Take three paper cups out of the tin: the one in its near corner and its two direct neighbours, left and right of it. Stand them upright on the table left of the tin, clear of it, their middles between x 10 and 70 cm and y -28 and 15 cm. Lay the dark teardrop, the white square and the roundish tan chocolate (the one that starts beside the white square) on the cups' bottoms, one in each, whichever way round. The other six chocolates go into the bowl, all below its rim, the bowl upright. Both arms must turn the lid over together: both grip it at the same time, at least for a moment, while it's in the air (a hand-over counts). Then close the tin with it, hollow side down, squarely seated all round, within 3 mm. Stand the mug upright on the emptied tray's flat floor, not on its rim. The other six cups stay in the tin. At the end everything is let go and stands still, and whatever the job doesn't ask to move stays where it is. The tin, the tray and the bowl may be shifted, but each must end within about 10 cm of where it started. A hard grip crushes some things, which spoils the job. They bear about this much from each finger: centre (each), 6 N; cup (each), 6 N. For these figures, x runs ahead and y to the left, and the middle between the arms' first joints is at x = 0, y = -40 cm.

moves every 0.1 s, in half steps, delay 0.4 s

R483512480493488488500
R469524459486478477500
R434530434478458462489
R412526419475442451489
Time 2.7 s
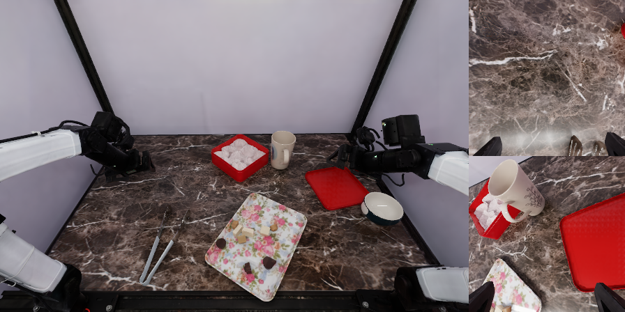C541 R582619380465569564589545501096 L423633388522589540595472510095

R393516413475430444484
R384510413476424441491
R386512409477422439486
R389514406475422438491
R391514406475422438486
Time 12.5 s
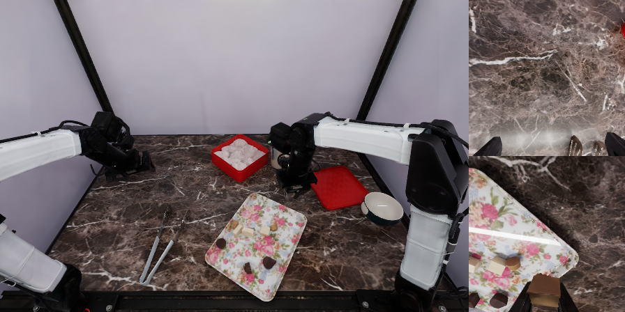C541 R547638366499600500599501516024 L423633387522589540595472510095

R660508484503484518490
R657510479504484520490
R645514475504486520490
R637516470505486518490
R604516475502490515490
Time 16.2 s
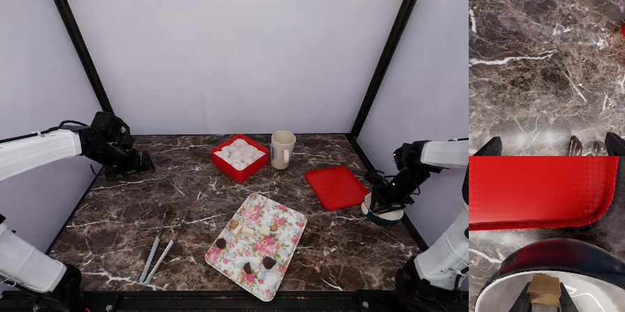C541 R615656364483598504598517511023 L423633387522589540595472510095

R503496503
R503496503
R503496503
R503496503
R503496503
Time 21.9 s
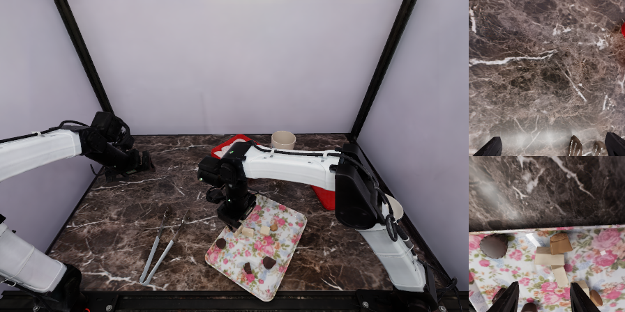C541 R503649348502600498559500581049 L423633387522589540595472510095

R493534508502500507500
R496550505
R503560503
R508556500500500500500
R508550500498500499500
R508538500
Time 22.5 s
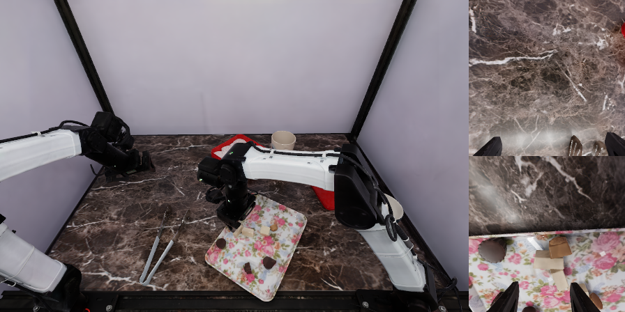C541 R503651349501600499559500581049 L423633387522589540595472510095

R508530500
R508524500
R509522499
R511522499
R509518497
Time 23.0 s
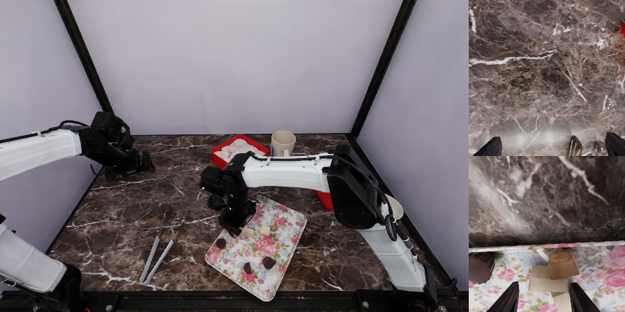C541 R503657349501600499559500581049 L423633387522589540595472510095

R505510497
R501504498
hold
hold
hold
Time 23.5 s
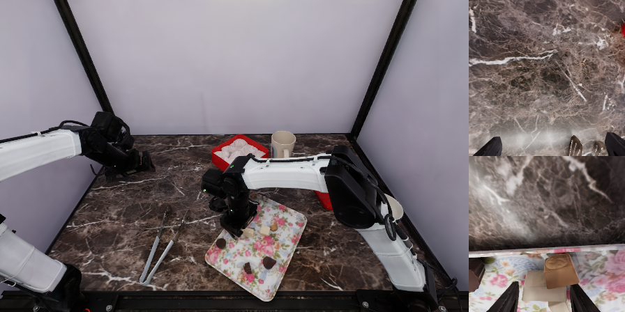C541 R504660349502600498560500580049 L423633387522589540595472510095

hold
R501498498500498500478
R501498498500498500478
R501498498500500500485
R500498500500500500491
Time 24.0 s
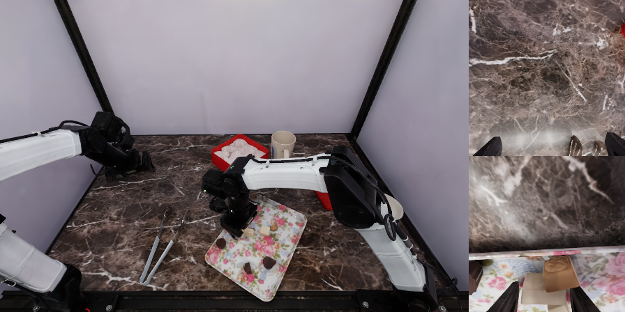C541 R504660349502600499560500580049 L423633387522589540595472510095

R500498500500500500491
R501498498500500500491
R508472494499500498490
R516446490496500493490
R524416503499506498490
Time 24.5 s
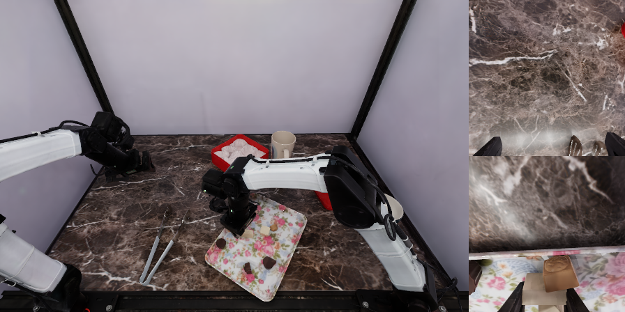C541 R504660349502600499560500580036 L423633387522589540595472510095

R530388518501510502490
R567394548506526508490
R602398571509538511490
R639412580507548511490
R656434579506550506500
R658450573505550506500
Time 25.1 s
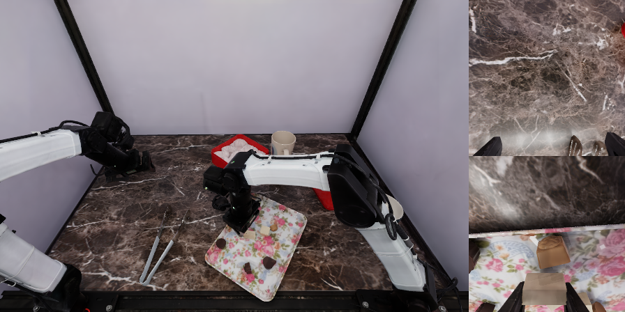C541 R509654350506600496562499579036 L423633387522589540595472510095

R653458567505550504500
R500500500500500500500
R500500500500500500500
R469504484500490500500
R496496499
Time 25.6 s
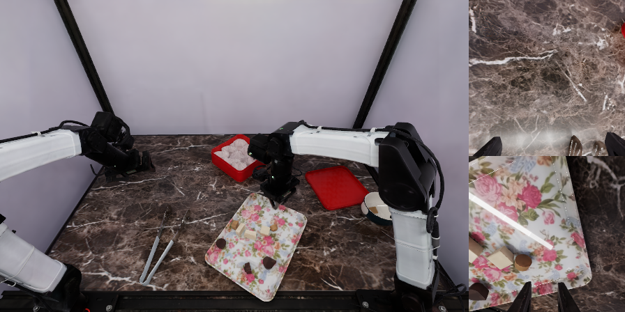C541 R541644365504600495584499555026 L423633387522589540595472510095

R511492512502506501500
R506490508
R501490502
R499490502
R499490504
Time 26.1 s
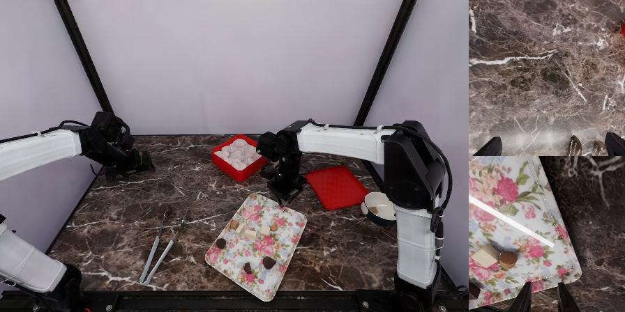C541 R541645364504600494584500555026 L423633387522589540595472510095

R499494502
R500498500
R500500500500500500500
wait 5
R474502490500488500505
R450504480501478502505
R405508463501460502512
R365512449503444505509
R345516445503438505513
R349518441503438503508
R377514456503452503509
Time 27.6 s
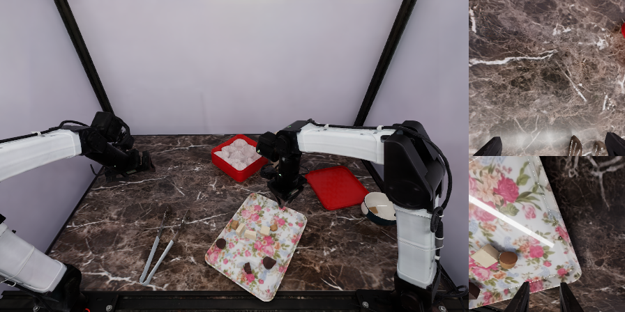C541 R537645362504600495580500560033 L423633387522589540595472510095

R405510469503464503505
R450506485500480500500
R476502495500488500500
R494502500
hold
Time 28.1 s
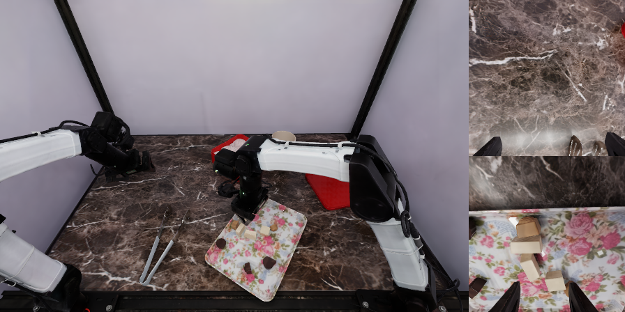C541 R508648351501600498554501584049 L423633387522589540595472510095

hold
R498502501
R496502501
R496502501
R498502501
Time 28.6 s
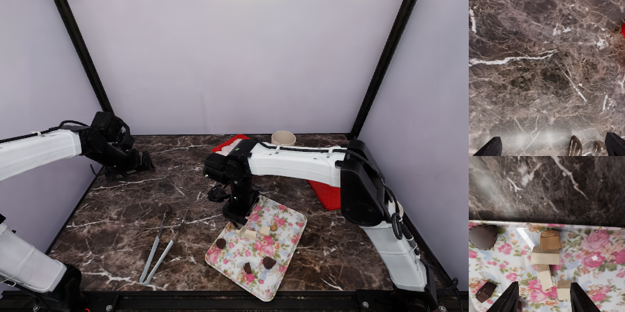C541 R506648351501600499550501587050 L423633387522589540595472510095

hold
hold
hold
hold
R493520504501504502500
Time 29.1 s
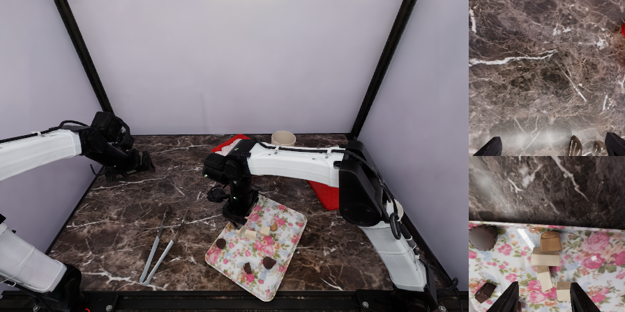C541 R506648351501600498549501587050 L423633387522589540595472510095

R486538506503506505500
R488554505501506502500
R496564501502506501500
R506568495499506498500
R512564493497506495500
R509546499499506498500
R505532497
R505520497
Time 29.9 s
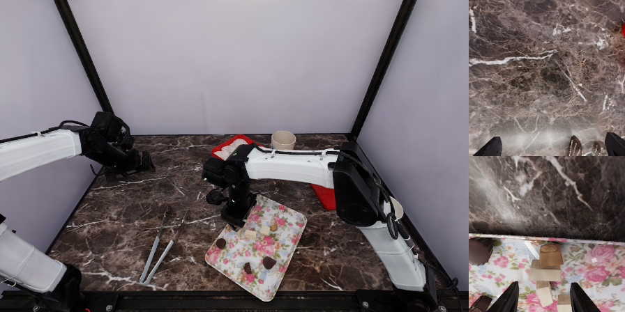C541 R504653351500600499549501587050 L423633387522589540595472510095

R505516497
R507516496
R507516496
R507512496
R502506499
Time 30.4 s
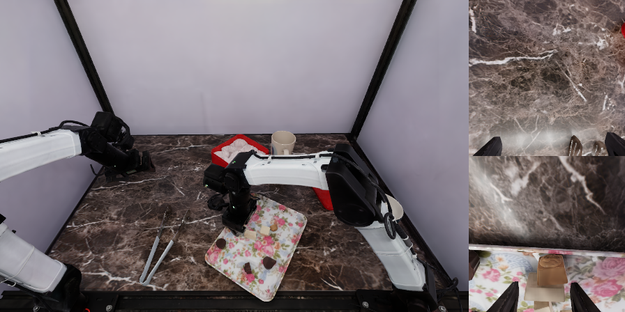C541 R505658351501600499549501587050 L423633387522589540595472510095

hold
hold
hold
hold
hold
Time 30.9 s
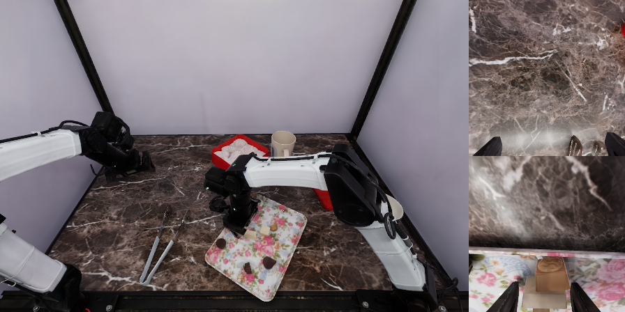C541 R506660351502600498551501586050 L423633387522589540595472510095

R502498499500498500477
R502498499500500500477
R502498501500500500485
R500498500500500500492
R500498500500498500492
R500498500500498500492
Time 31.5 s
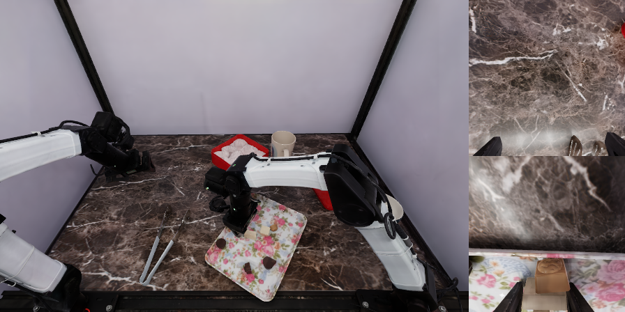C541 R506661351502600498552501586039 L423633387522589540595472510095

R507472496499500498490
R516446490496500493490
R524416503499506498490
R530388518501512502490
R566392545506526508490
R602400569509540511490
R641418579508550509490
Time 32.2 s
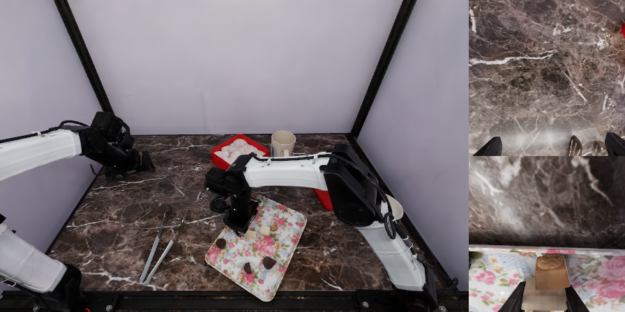C541 R507659350505600496552501586036 L423633387522589540595472510095

R658440577505554506490
R658454571503554503490
R653462567503554503490
R655462555503554503490
R657462548505556504490
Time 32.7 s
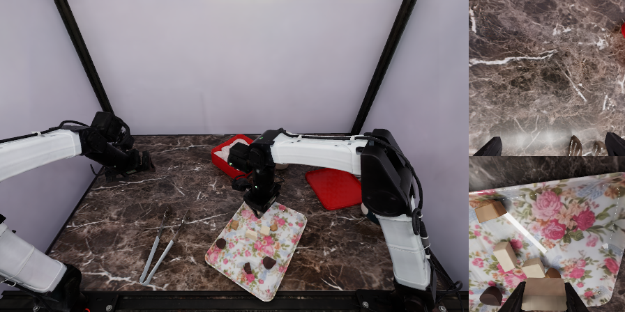C541 R525646359503600496567501574036 L423633387522589540595472510095

R661464528501558502490
R664464517497560503490
R664470498491562503490
R667476482487562502490
R663482460482562503490
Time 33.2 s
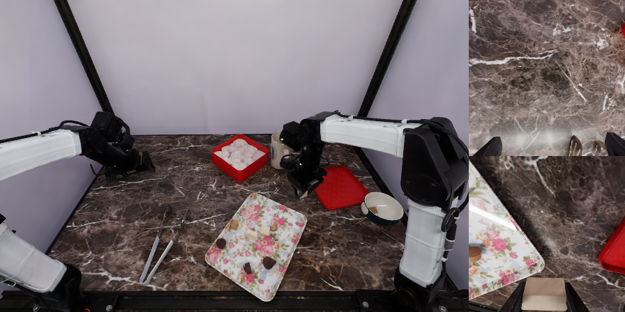C541 R558641371502600495590500543036 L423633387522589540595472510095

R659482446482562505490
R652484446486560506490
R647486451490558505490
R608512462496544505490
R571538472501530504490
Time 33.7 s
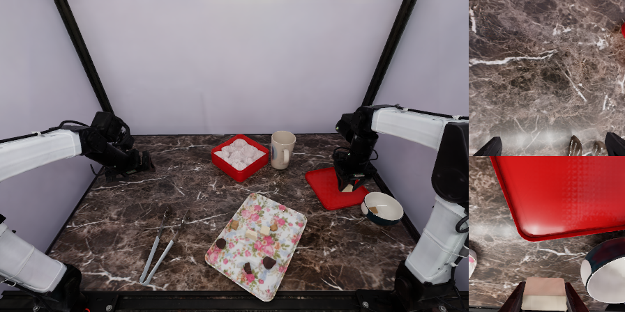C541 R597638371499599488600500496036 L423633387522589540595472510095

R523564478503512503490
R497576489508502502490
R487572488506498502490
R484562483503498503490
R489534497506498502490
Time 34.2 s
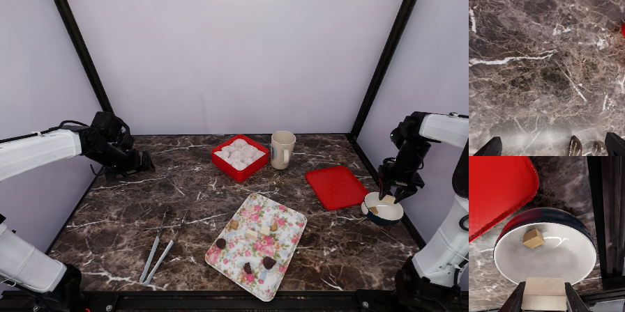C541 R619642363494598483593500464036 L423633387522589540595472510095

R491512508508498502490
R495498515508498502490
R495494511506498502490
R493494508
R492494506
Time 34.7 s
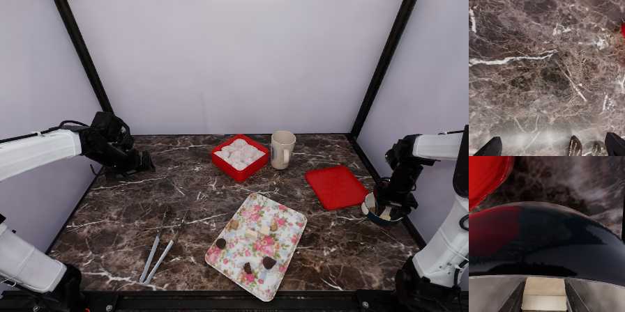C541 R618656356493598480593499463036 L423633387522589540595472510095

R492494506
R494494505
R497494503
R499494502
R501494502
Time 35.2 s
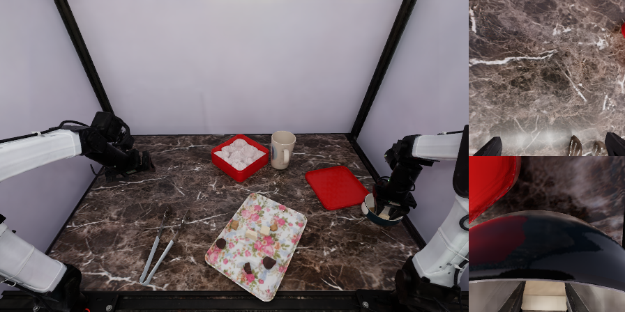C541 R617656358493598482593500464036 L423633387522589540595472510095

hold
hold
hold
R502500501500500500514
R502500501500500500509
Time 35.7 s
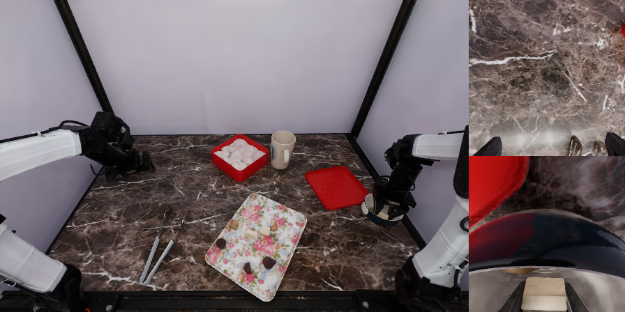C541 R617655358492598483593501464036 L423633387522589540595472510095

R502500501500500500507
hold
hold
hold
hold
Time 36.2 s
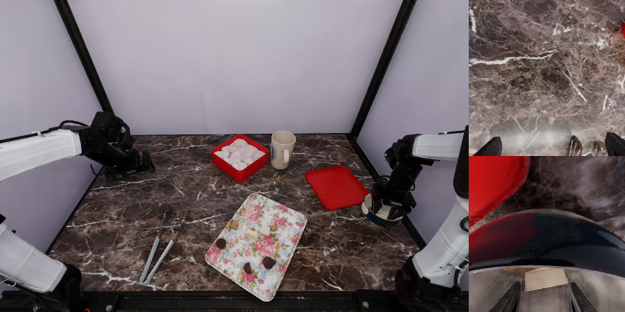C541 R617655358492598483593501464046 L423633387522589540595472510095

R499472491493500502500
R494446479489500503500
R495410490491500503500
R496386501496500501500
R456404522506478500500
R412434536513454500500
R363472538515432500492
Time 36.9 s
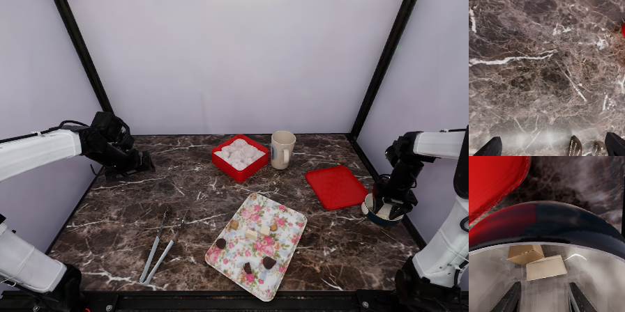C541 R617652358492598481593501465045 L423633387522589540595472510095

R344490545515424498492
R340498545519426499491
R339500547523428499500
R340510533521432500494
R338522518517434499500
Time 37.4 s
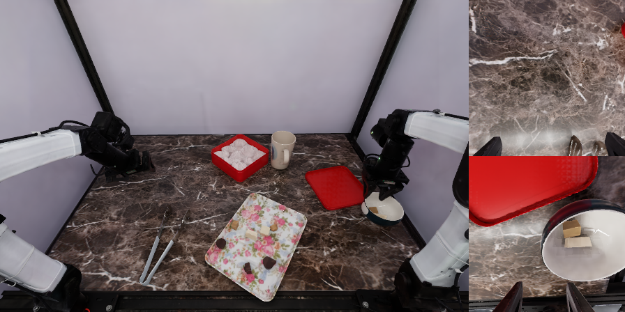C541 R600638364497599486600502494038 L423633387522589540595472510095

R340530497511430497500
R341530485509426499500
R342532475509424499500
R347532468507424498500
R347534460507426498500
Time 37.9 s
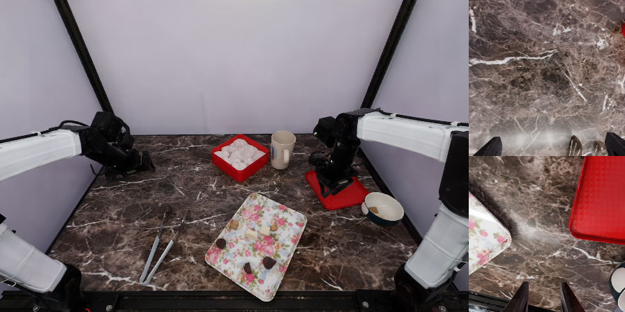C541 R569637366499600495592503539031 L423633387522589540595472510095

R348536456505428497500
R360536453505436497500
R370536454505442497500
R400532465505456497500
R422528476507468498500
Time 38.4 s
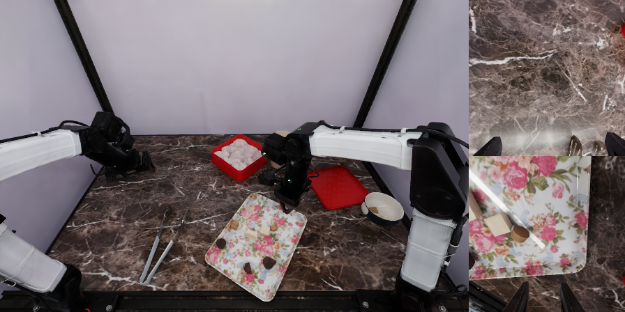C541 R538642355500600495561504579031 L423633387522589540595472510095

R458522494505484497500
R480516504505492497500
R495514511505498497500
R497514511506498495500
R497514511506500495500
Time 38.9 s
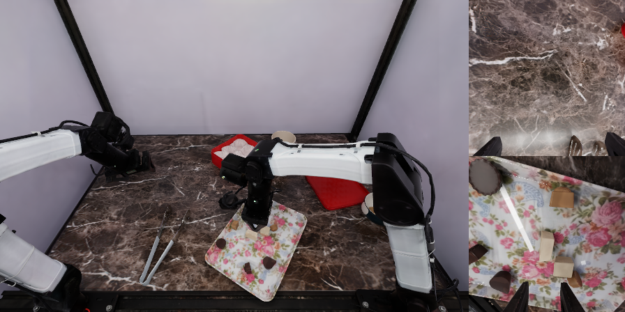C541 R515646345500600496531504595031 L423633387522589540595472510095

R498514512506500495500
R497512510
R498508506
R497504503
R495500503
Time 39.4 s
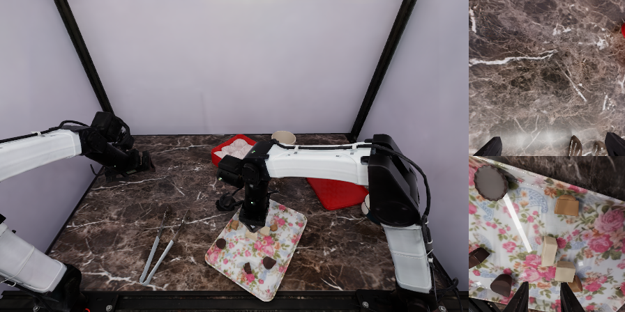C541 R515647346501600497530502595031 L423633387522589540595472510095

R496500501
R496500501
hold
hold
hold
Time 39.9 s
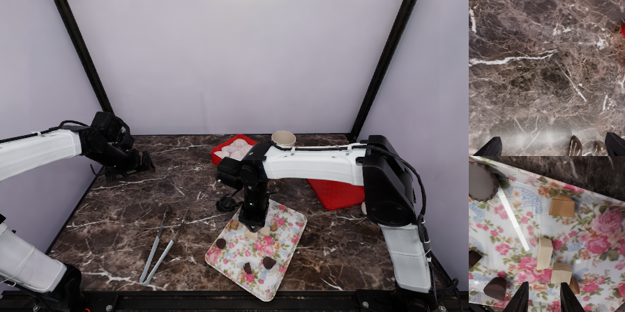C541 R515648347503600498530501595031 L423633387522589540595472510095

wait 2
R491518501499516502500
R482538503501534504500
R482552503501532504500
R490560499499524502500
R507562492497512497500
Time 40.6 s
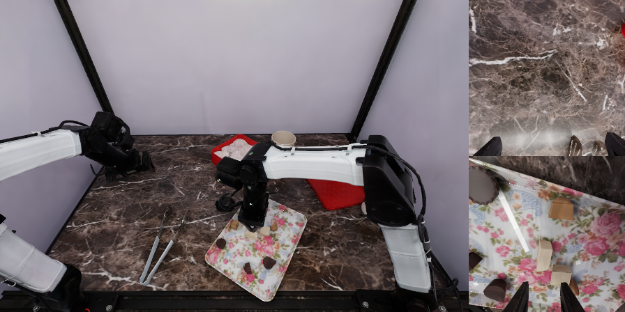C541 R514648347502600499530500595031 L423633387522589540595472510095

R516560488494506494500
R516546488495504494500
R514530490495504496500
R513520491497504497500
R513514491497504497500
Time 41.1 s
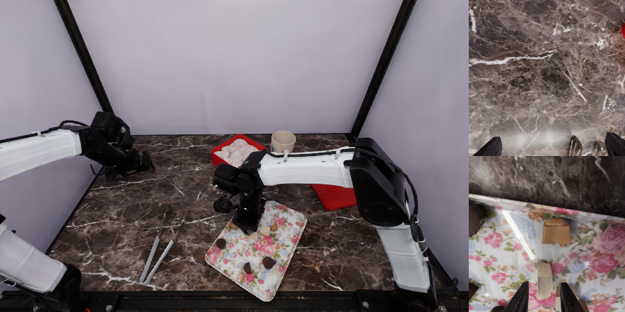C541 R511655348500600500541500591031 L423633387522589540595472510095

R516516490495504494500
R516514488495504494500
R516512490495502494500
R511508493
R506504495
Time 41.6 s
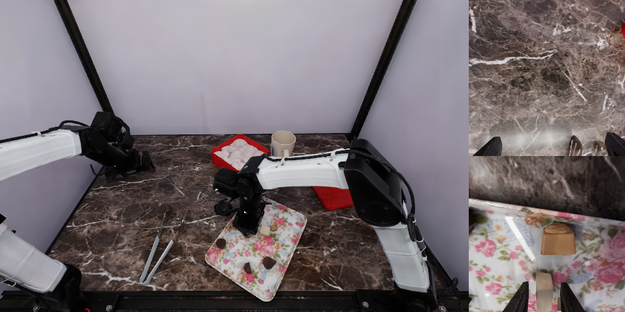C541 R511658348500600500541500591031 L423633387522589540595472510095

R503502497
R505502497
R504502499
hold
hold
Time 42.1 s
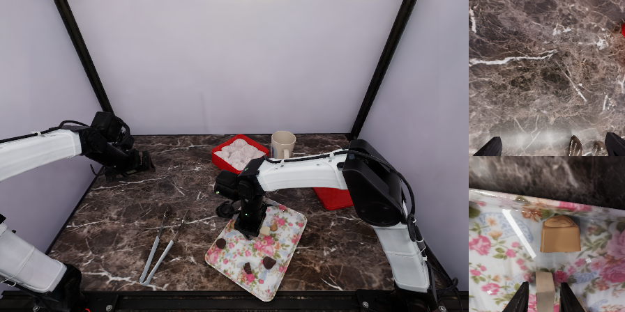C541 R513660347502600499542500591031 L423633387522589540595472510095

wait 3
R500498500500500500478
R500498500500500500478
R500498500499500502486
R500498500500500500494
R500498500500500500494
R500500500500500500494
R507472496499498498490
R516442490495498494490
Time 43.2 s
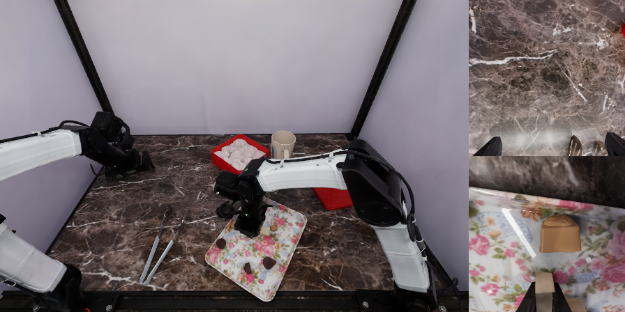C541 R513660347502600499542500591015 L423633387522589540595472510095

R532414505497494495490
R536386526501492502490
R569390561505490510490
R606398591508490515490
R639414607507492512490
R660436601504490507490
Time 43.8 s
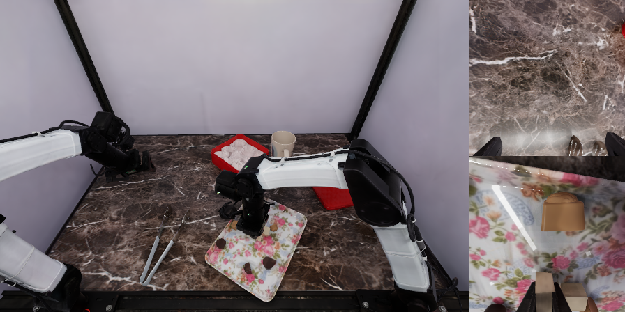C541 R517656345508600495541501591015 L423633387522589540595472510095

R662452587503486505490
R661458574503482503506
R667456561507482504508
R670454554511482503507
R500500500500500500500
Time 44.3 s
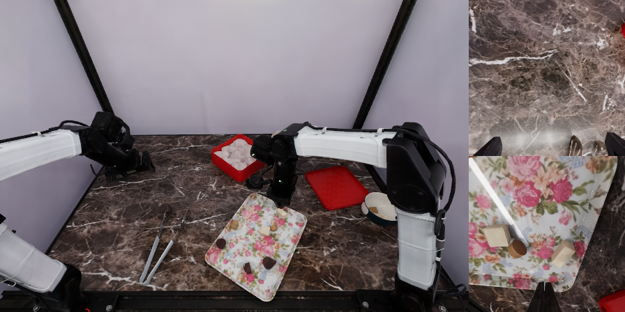C541 R542644365503600497544502590000 L423633387522589540595472510095

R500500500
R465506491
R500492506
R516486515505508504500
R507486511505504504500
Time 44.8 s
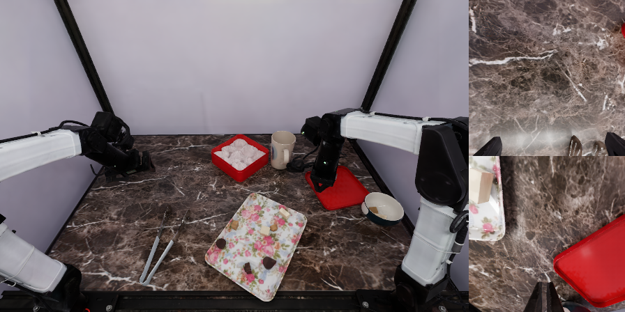C541 R563642372504600495543502590006 L423633387522589540595472510095

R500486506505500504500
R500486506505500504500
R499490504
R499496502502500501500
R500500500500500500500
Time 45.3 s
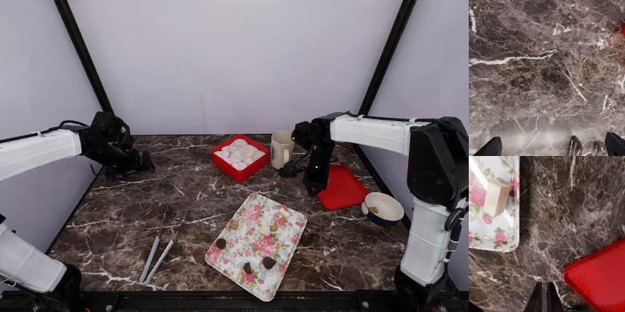C541 R563643372504600494543504590006 L423633387522589540595472510095

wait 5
R474506496504526501505
R448510493508552502505
R414518480509572505510
R387526468509580505508
R396530464505564504509
R416532468501546502505
R453530484500530500500
R476522495500520500500
R491514503499514502500
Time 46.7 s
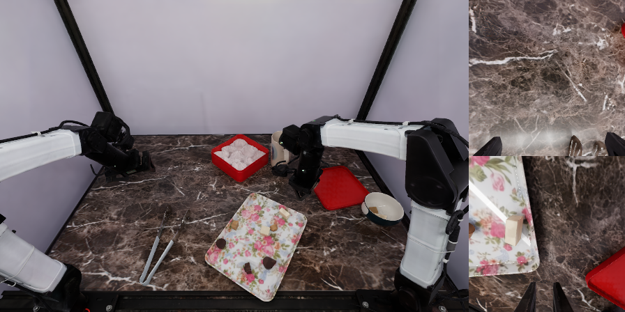C541 R549644367502600498568500573019 L423633387522589540595472510095

R493514502500508500500
R495514503
R494514500
R498512501
R498510499
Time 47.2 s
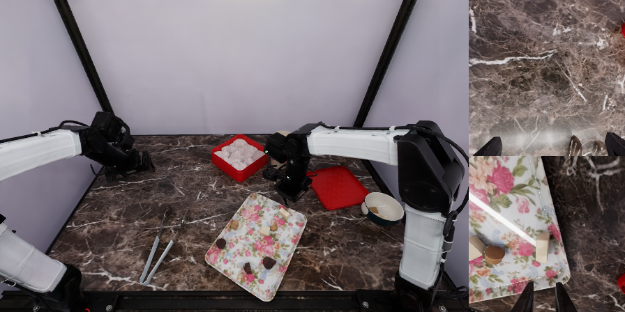C541 R544646364502600499576500565022 L423633387522589540595472510095

R500506500
hold
hold
hold
hold
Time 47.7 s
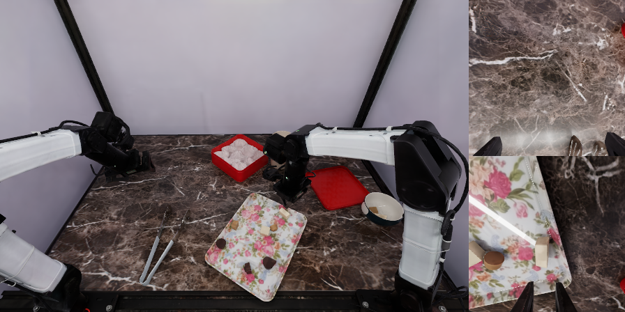C541 R543647365502600499577500563022 L423633387522589540595472510095

R493520504501500502500
R483540509503500503500
R483554507503500503505
R485556508503500503505
R489548501501500502500
R492540500501500502500
R492524500
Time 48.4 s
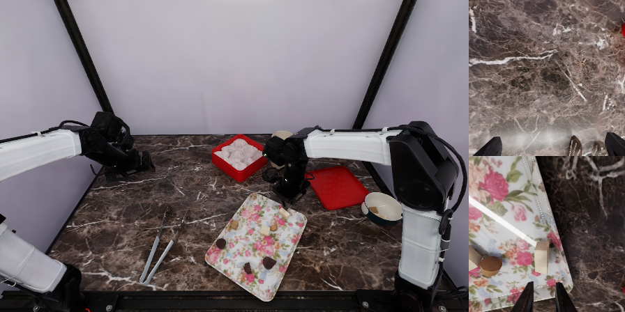C541 R543652365502600498577500563023 L423633387522589540595472510095

R492512500
R491502501
R491498501
R492498500
R494498500
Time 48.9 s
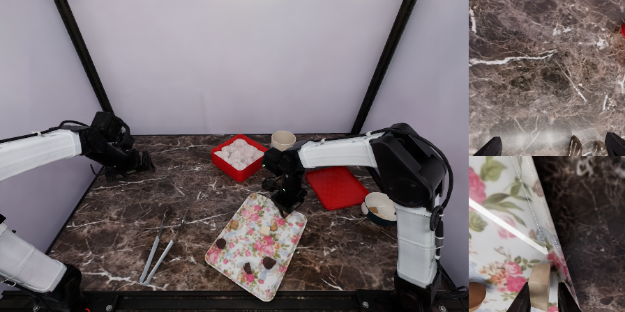C541 R543660365502600498578500563026 L423633387522589540595472510095

R496498499
hold
hold
hold
R499498498498498499481
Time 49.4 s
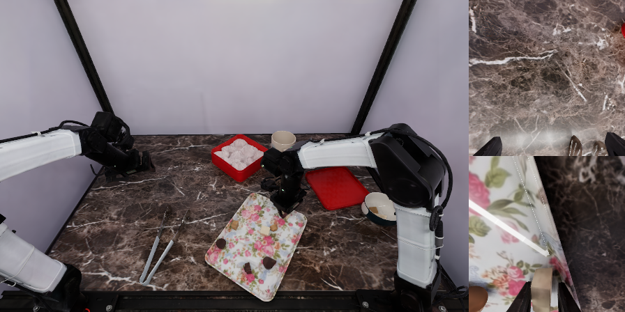C541 R542660365501600499578500563026 L423633387522589540595472510095

R499498498500498500481
R500498500500500500489
R500498500500500500493
R500498500500500500493
R500498500500500500493
hold
